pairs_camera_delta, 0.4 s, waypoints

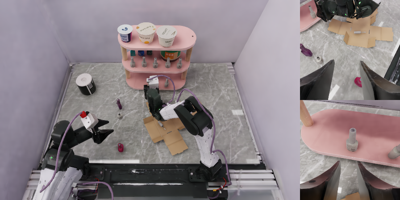R 3 -71 1094, -13 -72 68, 99 -14 4, 31. L -183 114 808, 81 -39 45, 58 68 -45, 47. Camera 966, 0 -54 -84

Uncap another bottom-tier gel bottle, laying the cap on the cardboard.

R: position x=+2 y=-17 z=-14 rotation rx=+4.6 ry=-1.4 rz=+3.3 grip=+1 | L: position x=-1 y=-1 z=+0 rotation rx=-0.1 ry=+0.2 rz=+0.0 grip=-1
